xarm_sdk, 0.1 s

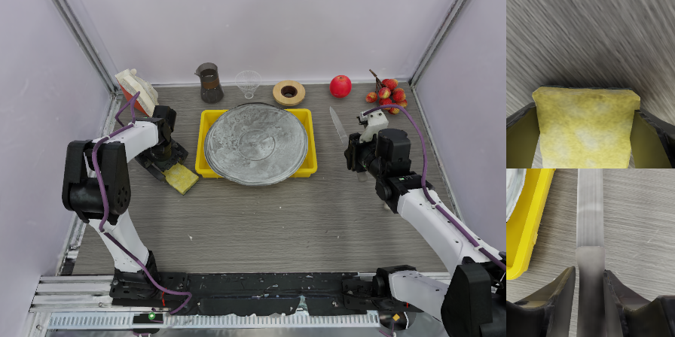R 354 -236 146, 84 20 -49, 24 -97 1, 24. L 349 313 21, 17 28 -94, 83 -56 -2, 65. Camera -115 2 853, 50 5 -87, 5 -100 -3
right.set_servo_cartesian([354.5, -235.8, 145.9, 178.4, -60.4, 15.4])
right.set_gripper_position(244)
left.set_servo_cartesian([349.2, 312.7, 21.5, -178.9, -19.4, 55.2])
left.set_gripper_position(653)

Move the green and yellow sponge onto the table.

right.set_servo_cartesian([381.6, -165.4, 158.0, 180.1, -59.6, 14.3])
right.set_gripper_position(0)
left.set_servo_cartesian([336.5, 334.2, 41.7, -178.1, -18.7, 54.7])
left.set_gripper_position(236)
